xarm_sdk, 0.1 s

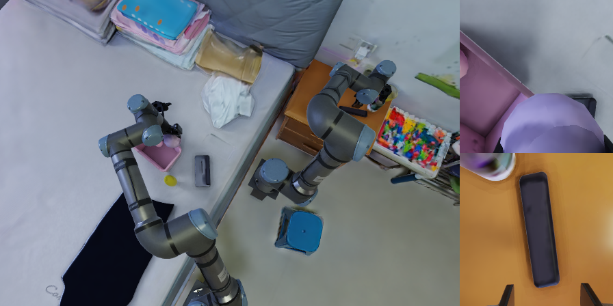R -209 -906 104, 0 0 -100, -16 99 0, 58. L 488 -247 204, -26 -2 -97, -80 -56 22, 75. Camera 46 -6 1445, 13 -24 -96, -88 -48 0
right.set_servo_cartesian([-208.6, -905.6, 104.0, -179.8, 0.2, -170.6])
right.set_gripper_position(560)
left.set_servo_cartesian([487.9, -247.2, 203.8, 167.0, 7.4, -56.4])
left.set_gripper_position(724)

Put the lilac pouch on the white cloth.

right.set_servo_cartesian([-208.7, -905.7, 103.7, -179.8, 0.2, -170.6])
left.set_servo_cartesian([479.0, -267.4, 178.2, 167.0, 7.4, -56.6])
left.set_gripper_position(338)
